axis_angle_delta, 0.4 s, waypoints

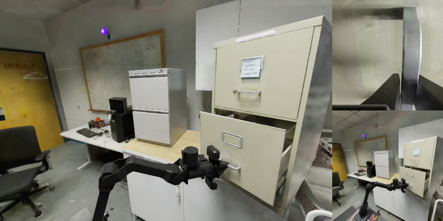R 422 -421 219, 72 -70 -3, 3 -2 100, 7. Camera -168 -488 614, 82 52 -24, 53 -85 -5

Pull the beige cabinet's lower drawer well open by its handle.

position: -2.4 1.0 -0.1; rotation: 0.31 0.95 0.03 0.4; gripper: 0.0
